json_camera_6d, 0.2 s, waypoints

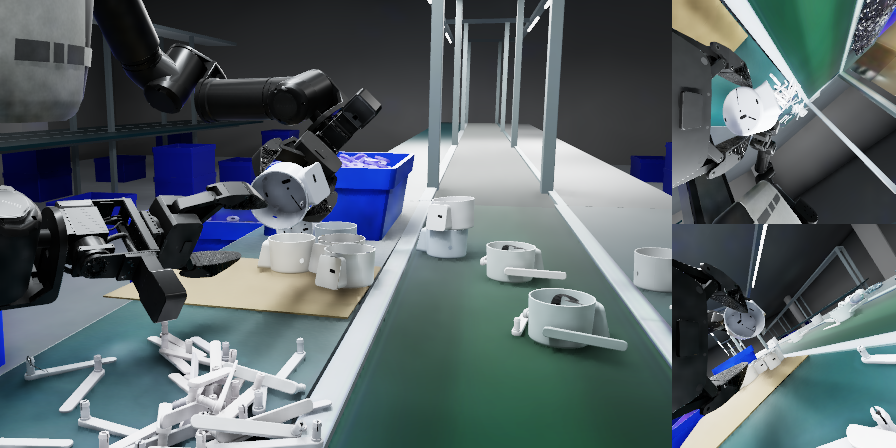R -111 8 969, 72 -2 69, -45 75 49, 92. L -81 -38 1001, -31 46 -83, -72 -68 -11, 84. Camera 319, 0 -98 -18
{"right": {"position": [-0.111, 0.008, 0.969], "rotation": [0.527, 0.662, -0.532, -0.447, 0.749, 0.489], "gripper": 0.092}, "left": {"position": [-0.081, -0.038, 1.001], "rotation": [0.623, -0.566, -0.540, -0.720, -0.685, -0.112], "gripper": 0.084}}

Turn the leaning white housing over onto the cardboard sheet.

{"right": {"position": [-0.108, 0.005, 0.976], "rotation": [0.541, 0.646, -0.539, -0.453, 0.764, 0.460], "gripper": 0.053}, "left": {"position": [-0.081, -0.038, 1.001], "rotation": [0.622, -0.567, -0.540, -0.719, -0.687, -0.108], "gripper": 0.043}}
